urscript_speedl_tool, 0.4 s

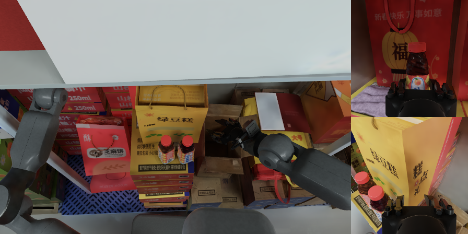R 158 1011 451, -49 68 55, 72 -3 69, 52. L -460 929 754, -27 21 94, 96 1 27, 54. Camera 1077, 2 90 43, 100 -2 0

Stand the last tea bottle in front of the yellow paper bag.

speedl(in_tool([0.000, 0.000, 0.000, 0.00, 0.00, 0.00]), a=5) # right
rq_move(106) # right
speedl(in_tool([0.025, 0.002, -0.005, -0.01, 0.00, 0.00]), a=5) # left
rq_move(216) # left
